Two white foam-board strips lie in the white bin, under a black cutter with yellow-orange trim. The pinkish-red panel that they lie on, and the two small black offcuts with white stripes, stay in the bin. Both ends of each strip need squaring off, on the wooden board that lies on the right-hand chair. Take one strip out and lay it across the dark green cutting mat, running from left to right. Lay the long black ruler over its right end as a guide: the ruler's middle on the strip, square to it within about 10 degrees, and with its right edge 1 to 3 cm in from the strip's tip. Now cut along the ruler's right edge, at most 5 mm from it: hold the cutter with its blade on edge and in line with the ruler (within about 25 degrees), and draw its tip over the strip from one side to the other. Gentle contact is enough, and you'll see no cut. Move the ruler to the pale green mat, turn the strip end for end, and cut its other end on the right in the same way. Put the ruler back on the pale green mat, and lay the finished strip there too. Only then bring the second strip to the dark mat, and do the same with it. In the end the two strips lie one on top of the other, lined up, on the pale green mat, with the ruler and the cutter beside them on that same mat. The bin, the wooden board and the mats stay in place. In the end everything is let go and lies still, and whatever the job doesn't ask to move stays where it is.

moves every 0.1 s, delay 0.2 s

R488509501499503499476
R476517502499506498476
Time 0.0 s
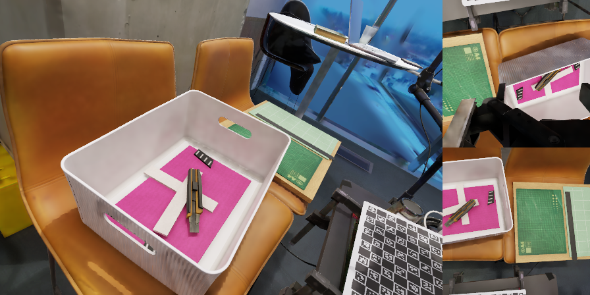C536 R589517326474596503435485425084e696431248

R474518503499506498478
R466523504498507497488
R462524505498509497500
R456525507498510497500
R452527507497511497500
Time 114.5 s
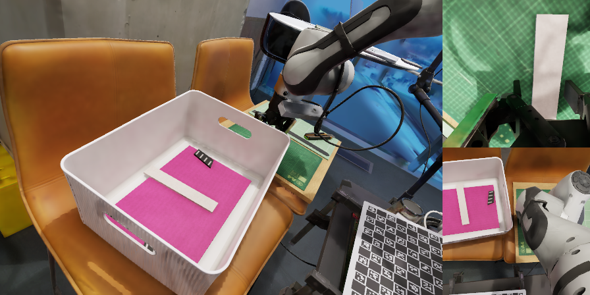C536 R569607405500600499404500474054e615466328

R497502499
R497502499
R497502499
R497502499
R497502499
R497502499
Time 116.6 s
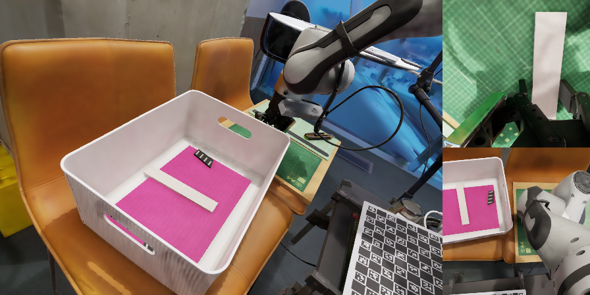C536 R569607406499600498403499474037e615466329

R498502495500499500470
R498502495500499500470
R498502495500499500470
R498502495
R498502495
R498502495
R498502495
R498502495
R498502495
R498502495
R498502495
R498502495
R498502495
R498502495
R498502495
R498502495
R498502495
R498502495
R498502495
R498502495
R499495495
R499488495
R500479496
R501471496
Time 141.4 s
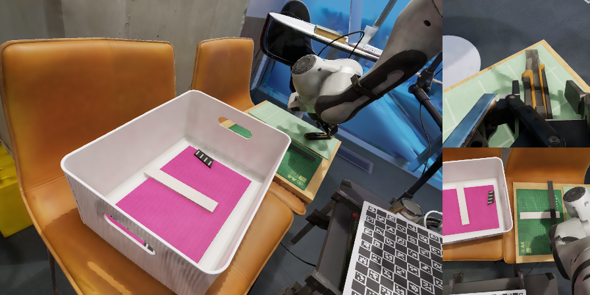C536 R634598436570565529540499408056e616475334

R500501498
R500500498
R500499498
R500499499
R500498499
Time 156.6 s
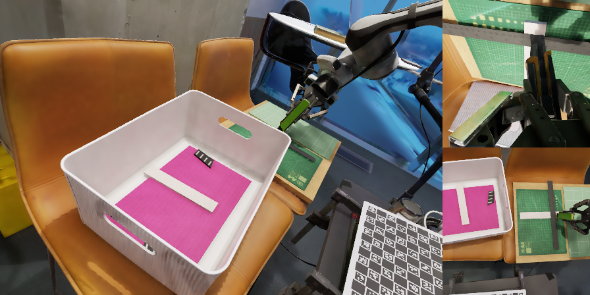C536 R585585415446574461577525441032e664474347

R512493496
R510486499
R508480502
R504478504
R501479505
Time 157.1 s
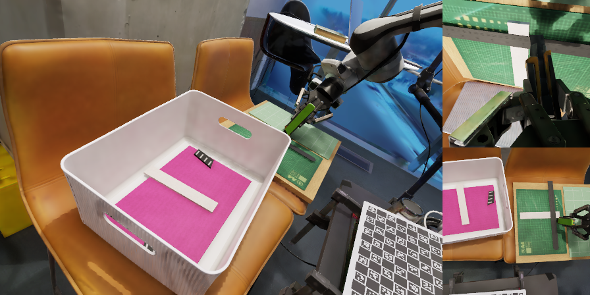C536 R589586413447574460577523441032e665472346

R500479504503501498490
R499479504504502495490
R503478506507505489490
R507477508510508484490
R511478510512509479490
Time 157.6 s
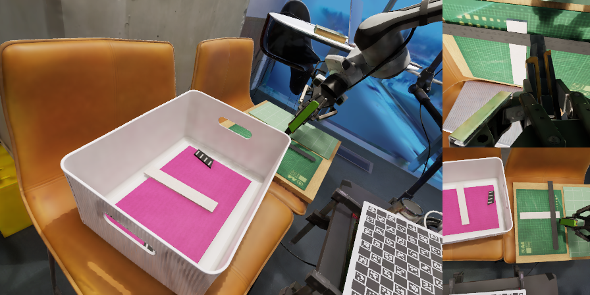C536 R591583413448577462577523441032e665468344

R515478510514509476490
R518481510514510474490
R520483511515510474490
R522486512515510475490
R523488514515510475490
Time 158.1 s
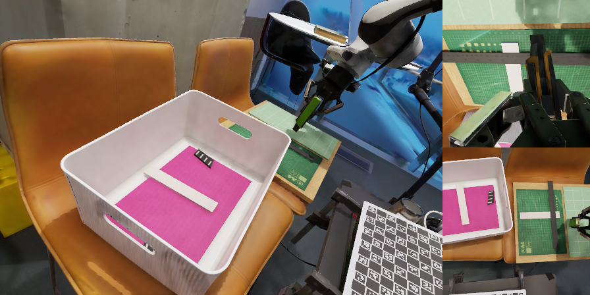C536 R596580417465591479575513435032e659456338

R524491516515511476490
R524493517515511476490
R523496518515511477490
R522499518515511477490
R521501519516510478490
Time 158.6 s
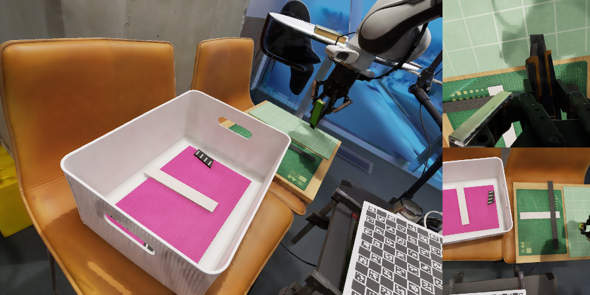C536 R608579421495600498570502428032e650448331

R519504520516510478490
R518506521516510478490
R516510522516510478490
R514515523517509478490
R513519524517509478490
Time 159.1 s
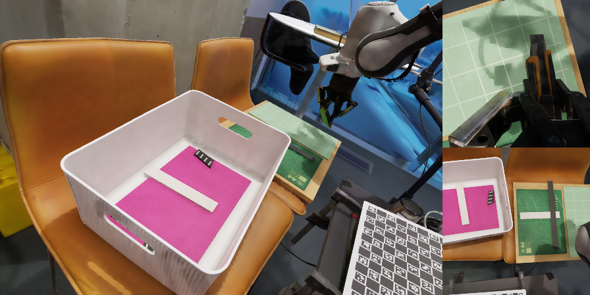C536 R621582426525596513560495420032e640449329

R511522526516509478490
R509523528516509478490
R505523528515508479490
R502522528514507481490
R498521526513505483490
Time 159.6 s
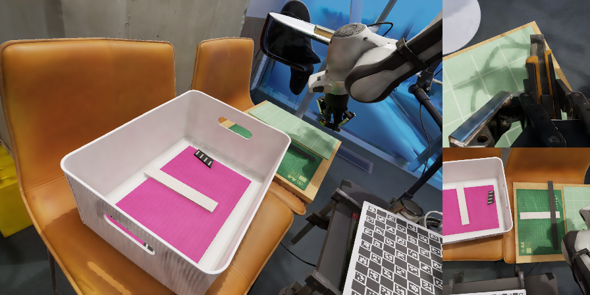C536 R631589428551583523549494413032e628456330

R496520525512504485490
R494519523510503488490
R492518522509502491490
R490516520508501494490
R489514518507500495490
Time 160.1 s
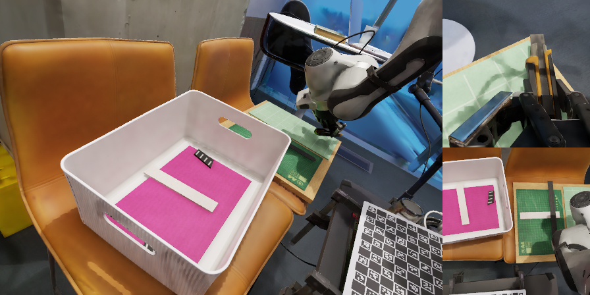C536 R635597431565571526542494409032e619467332

R488509516506499496490
R486507515505499497490
R485506514505499497490
R485505513505499498490
R486505512505499498490
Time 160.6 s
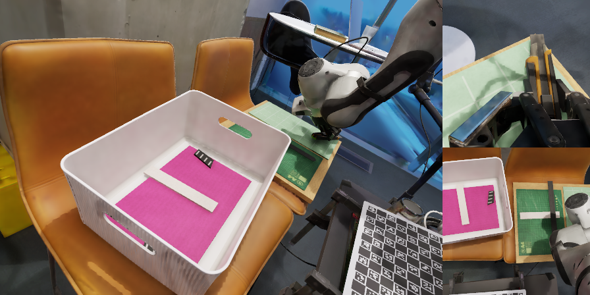C536 R636601432568569527541495409032e617473333

R486506512504499498490
R486507512504499498490
R485508513504499498490
R485509512505499498490
R486508512505499498490
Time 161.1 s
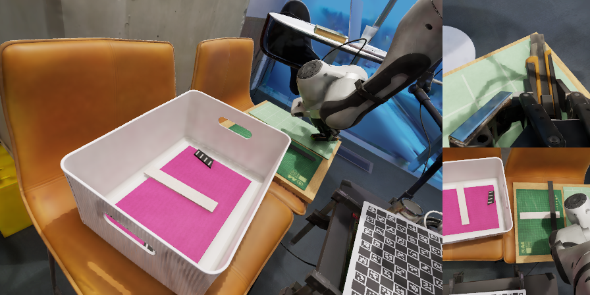C536 R636603433568568527541495409032e616474334

R486506512504499498490
R485504512504499499490
R485502512504499499490
R485502512504499499490
R486502512504499499490
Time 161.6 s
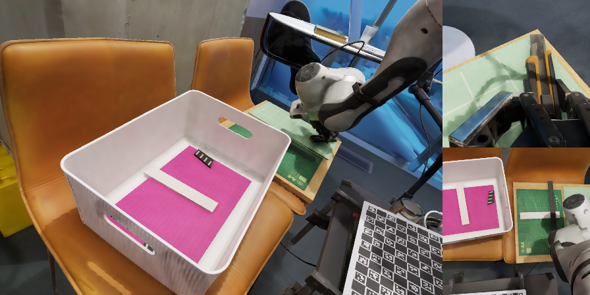C536 R636604433568568527541495409032e616476334

R487502510504500499490
R489502507503500499490
R493501505
R497500503
hold
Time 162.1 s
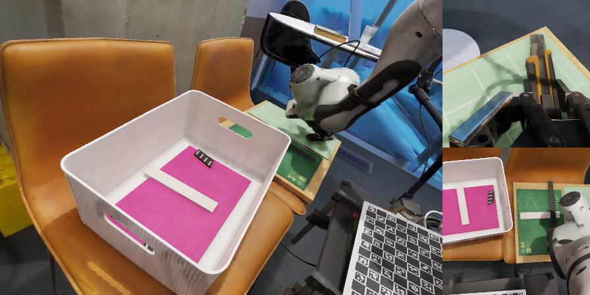C536 R633605435569566530542498409032e615478334

hold
hold
R501499498
R501499498
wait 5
R500499498499500501524
R500499498499500500524
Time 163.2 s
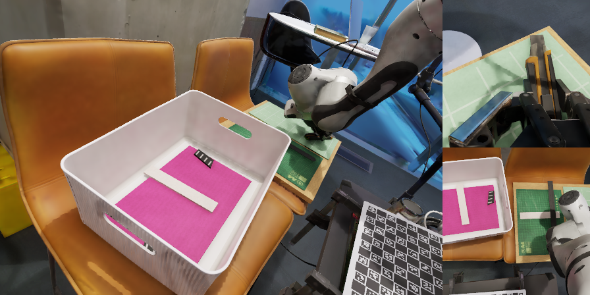C536 R633605436569566531542499409032e615479335

R500499498499500500524
R500499498500500500517
R500499499500500500508
hold
hold
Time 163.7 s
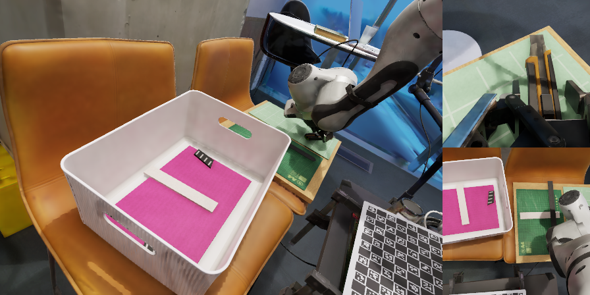C536 R632605436569566530542499409056e615479335

R501500498
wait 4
R499495500
R499491500500501501500
R495481498500505505500
R492472495500509509500
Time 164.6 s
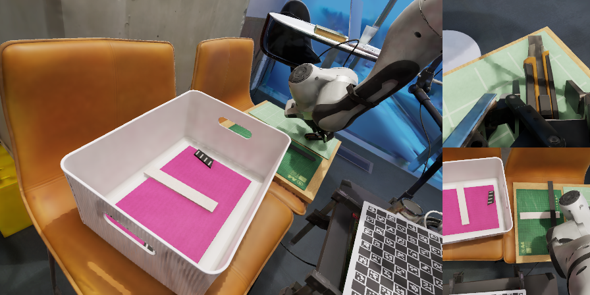C536 R633604436569566530541498409056e616478335

R485468490500515514500
R479467485500519518500
R472472480500522520500
R467477476500522520500
R462484473500523520500
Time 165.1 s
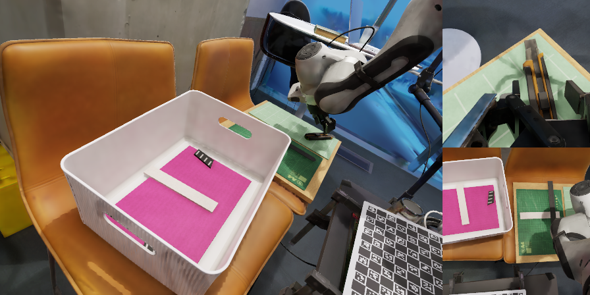C536 R628594435564573523529505404056e619470333

R459490472500523520500
R470496478500517515500
R470499479500517515485
R468502478501519515485
R474503482500516513487
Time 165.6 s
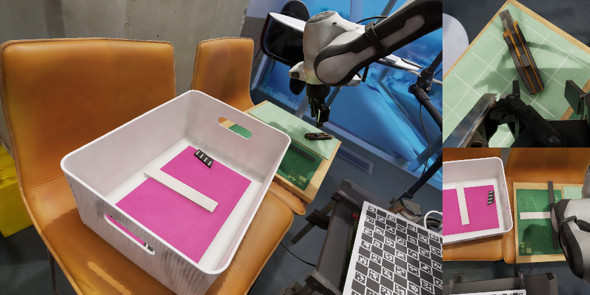C536 R614587427550586511505509401055e622461331

R470505481501517514500
R466507480501519516500
R472508485501516514500
R470511485502517516500
R468514485502519518500
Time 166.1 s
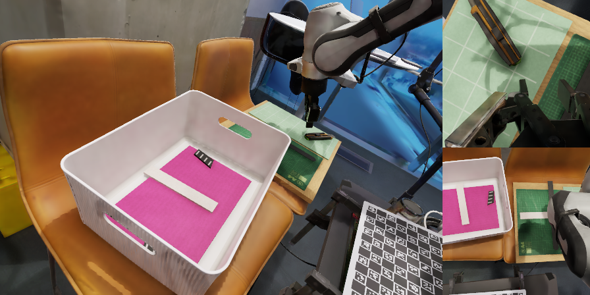C536 R603588419537593502485509402041e624458329

R476513489502516514500
R477515490502517515500
R478516491502517515500
R482514493502515514500
R485515495501515513500
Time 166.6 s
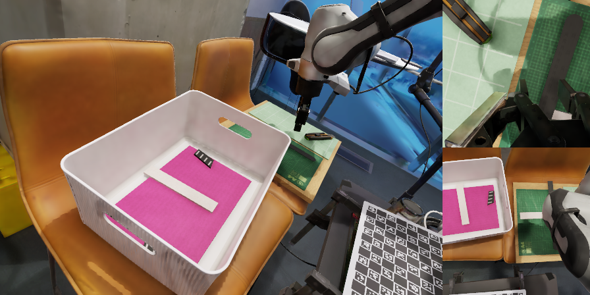C536 R593591413522598498466506406041e625457329

R488515497501515512500
R490514498501513511500
R492514500502512510500
R494514501502510509500
R495514502501510508500
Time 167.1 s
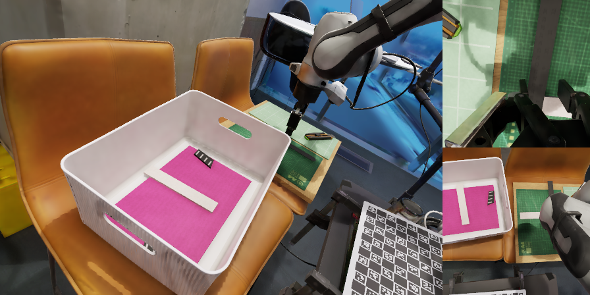C536 R588596410509600497453501412041e627457330

R497512503501508506500
R498512504501507505500
R498514505501507505500
R498513505501506504500
R499513506501505504500
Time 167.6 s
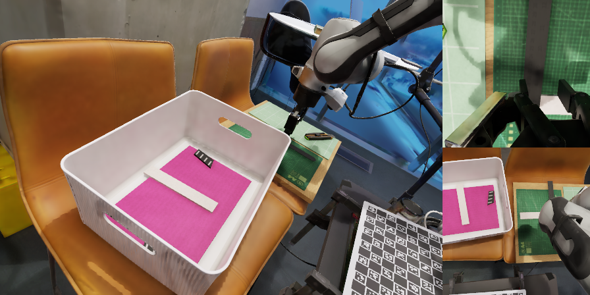C536 R586598409503600497447499415041e628457331

R499513507501504503500
R499512508501504503500
R499511508501504502500
R499511508501504502500
R499510508501504502500
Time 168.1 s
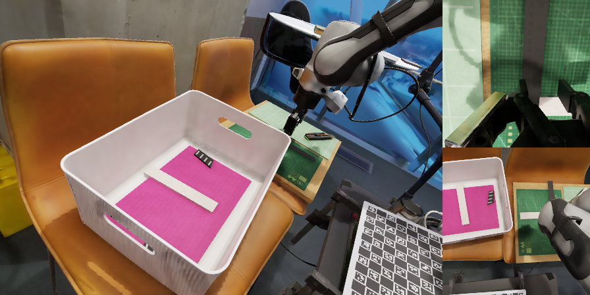C536 R586599408501600497446498416041e628457331

R499510508501504502500
R499509508501503502500
R500507507
R499504507
R499501505
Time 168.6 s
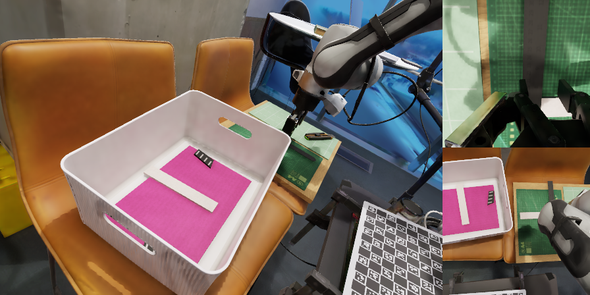C536 R586601409499600497443497418041e628458332

R499499504
R500499501
hold
hold
R501499498
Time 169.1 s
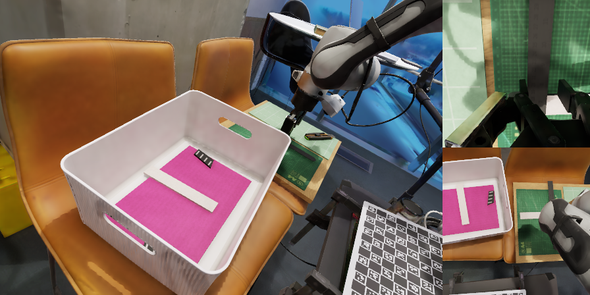C536 R585602411499600498443497418041e628460333

R501499498
R501499498
R501499498
R501499498
R501499498
R501499498
R501504499
R502508499
R502512499
R501514500
R500515501
R498514503
R497510505
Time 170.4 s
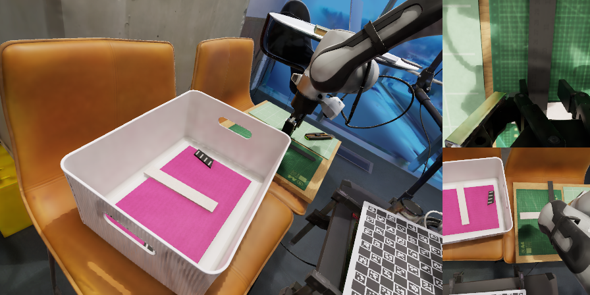C536 R587604409500600497443497418041e628461333

R497507507
R496504508
R496503508
R496503507502500501460
R497503506502500501460
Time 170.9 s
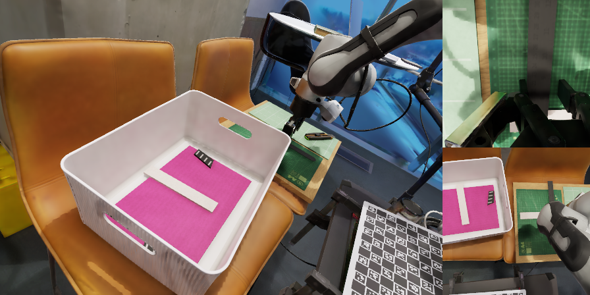C536 R587607409500600496443497418041e627462334

R497503505502500501461
R497503502501500501471
R496503501501500500474
R496503501501500500474
R497503501501500500474
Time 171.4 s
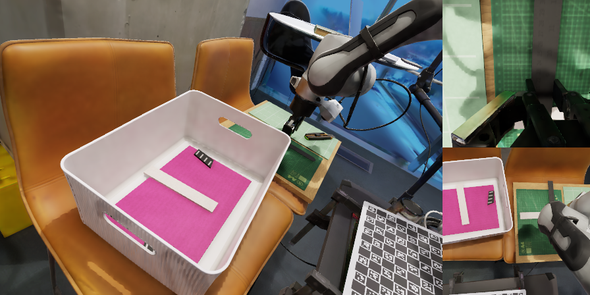C536 R587606410500600497443498418026e627463334

R497503501
R497503500
R497503500
R497503500
R499492501
R500482502
R512476510
R525471516
R533469517
R542474519
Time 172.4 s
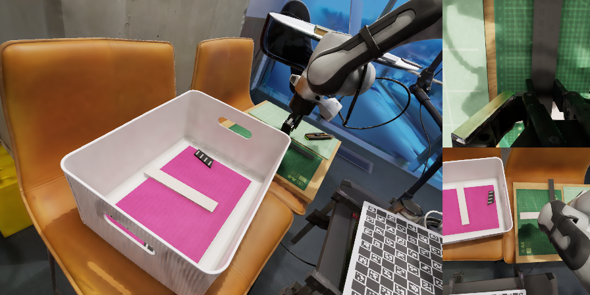C536 R586605412499600499443499418026e628462334

R544480517497501500490
R541486515497501500490
R531488508496501500490
R523495504496500500490
R517500502496500500490
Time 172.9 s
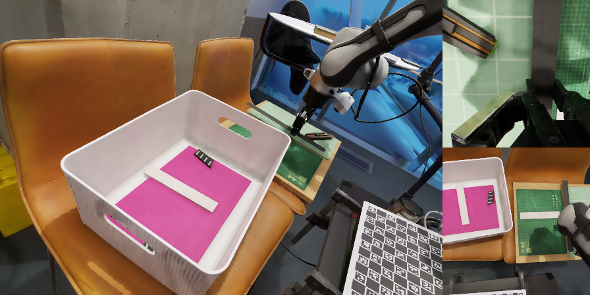C536 R599601422499600501443500418026e633461336

R514504502497500500490
R513505502497500499490
R511505501
R508504501
R507503500
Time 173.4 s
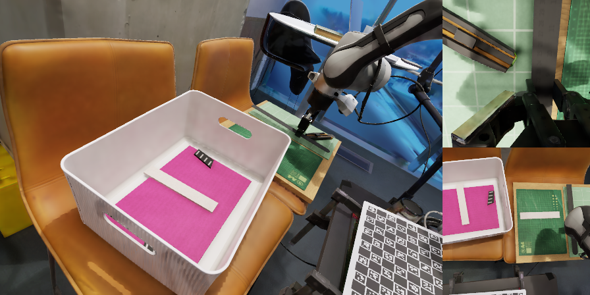C536 R604603424499600500443499418026e635463338

R506502500
R506502500
R506502500
R506500500
R506499501
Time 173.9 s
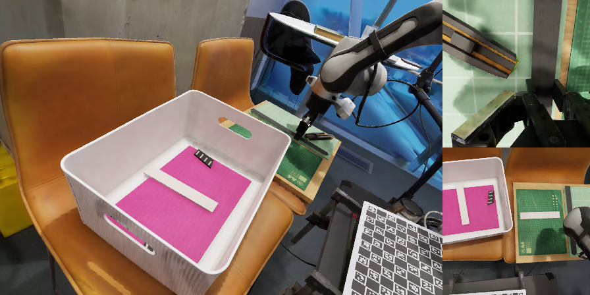C536 R605606424499600499443499418026e635465339

R506499501
R506499500
R506499500
R506499500
R506499500
R506499500
R505499500
R503499499
R501499498
R499499498
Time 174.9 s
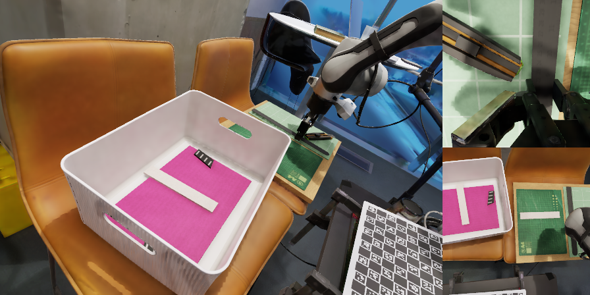C536 R606607425499600499443499418026e635466339

R498499498
R498499498
R498499498
R498499498
R498499498
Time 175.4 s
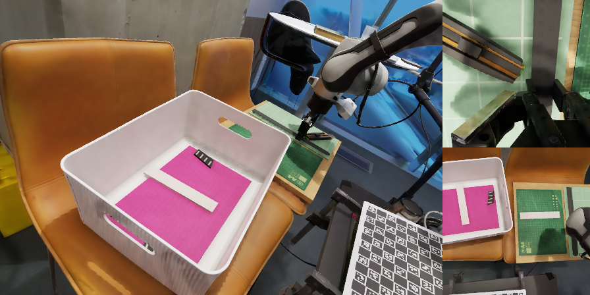C536 R606607425499600498443498418026e636466340

R499499498
R499499498
R499499498
R499499498500501500515
R499499498500501501515
R499499498500501501515
R500499499500501500509
R503499500
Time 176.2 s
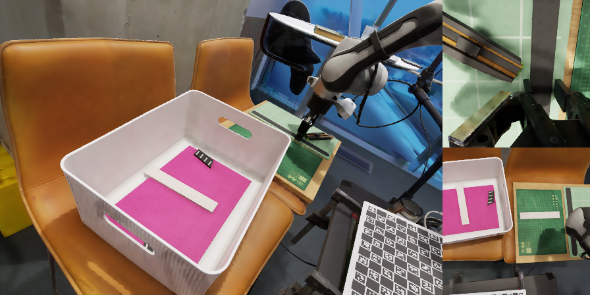C536 R606607424499600498443498418037e636466339

R504499500
R503499500
R503499500
R502499500
hold
hold
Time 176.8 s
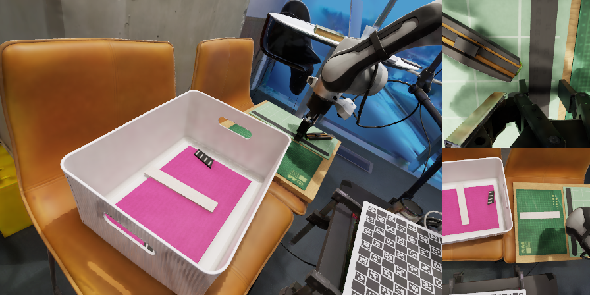C536 R606607424499600498443498418042e636466340

R499489498500504500500
R497479497500507500500
R492472494500514500500
R489469491500520500500
R483473487499524500512
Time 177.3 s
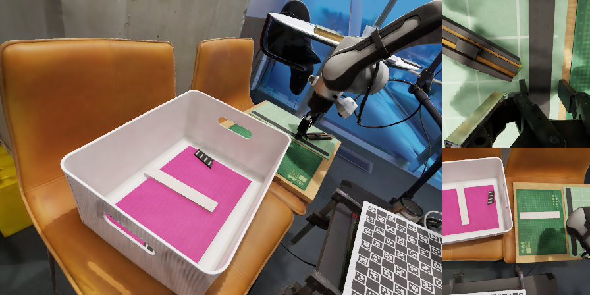C536 R606605424499600498439498421042e636464339

R480479484499525500512
R477486482499526500510
R477490481499526499500
R476493481499526499500
R475495481499527500500
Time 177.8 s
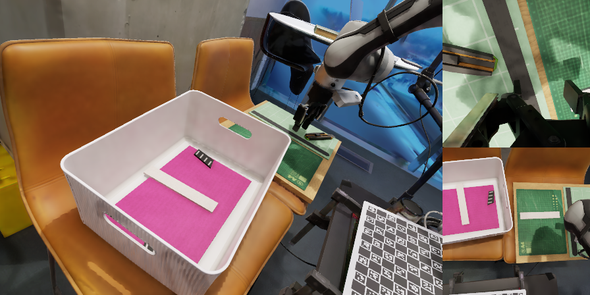C536 R600596421499600498418498442054e632459334

R474495482499527500500
R475496482500527500500
R474497482500527500500
R474497482500526500500
R473497483500526500500
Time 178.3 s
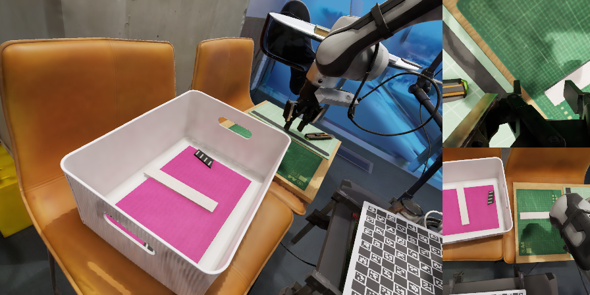C536 R590595414500600498404499473054e626457329

R473497483500526500500
R473498484500527500500
R473498483500527500500
R473499484500527500500
R474500484500527500500
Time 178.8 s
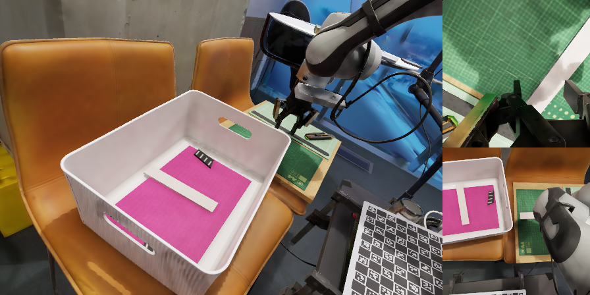C536 R581595408500600498400500506054e619456325

R474501484500526500500
R476503485500525500500
R482503490500519500500
R486508493500516500500
R489511496500513501500
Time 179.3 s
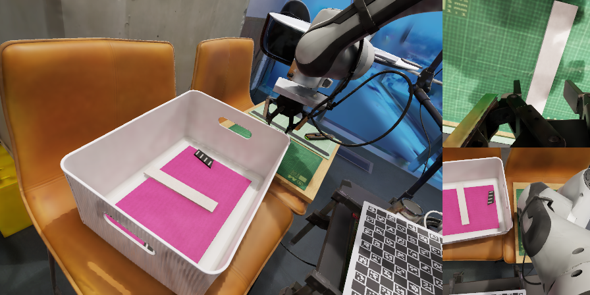C536 R572595401500600498408500538054e614456320

R491514498500512501500
R491515499500511500500
R492512501501508500500
R492512503502505500500
R492512505502502501500
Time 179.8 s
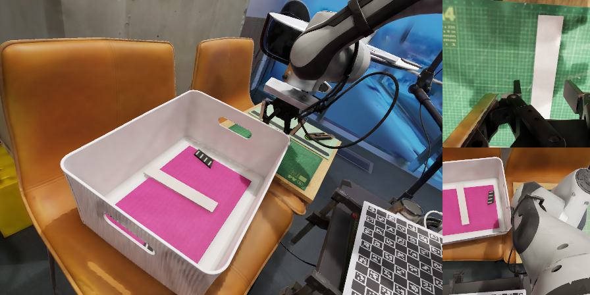C536 R569597398500600497415501553054e612457319

R492514506
R493513507
R492511508
R491509508
R491507508
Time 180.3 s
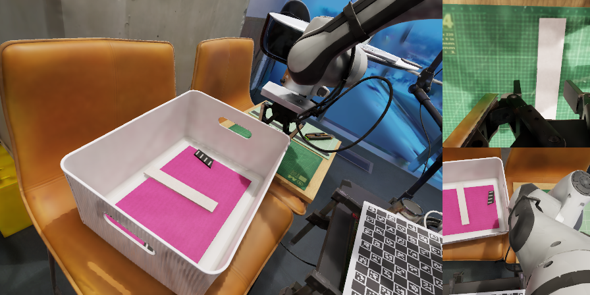C536 R570600397500600496417502555054e611458319

R490506508
R490506508
R492506507
R494505505
R497503503
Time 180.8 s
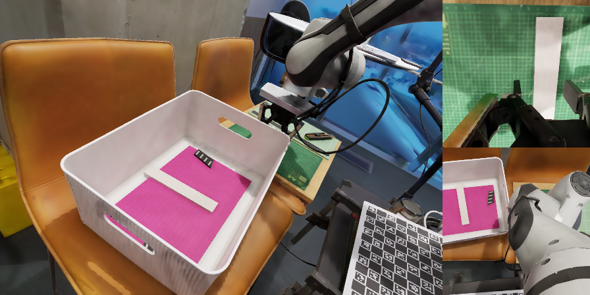C536 R568601398499600498417501556054e610459319

R499501502
hold
R501498500
R502498500
R502498499
